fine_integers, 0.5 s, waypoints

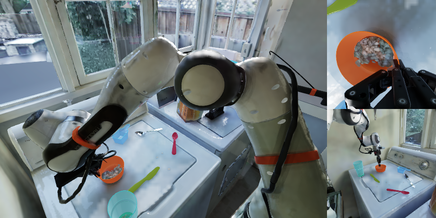R 504 354 47, -3 -30 -95, 17 94 -31, 4. Camera 1 393 652, 66 -50 -56, -61 -80 0
50359,35392,4749,-2721,-30873,4867,377

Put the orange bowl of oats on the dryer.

49957,35195,10149,-2718,-30844,4712,0
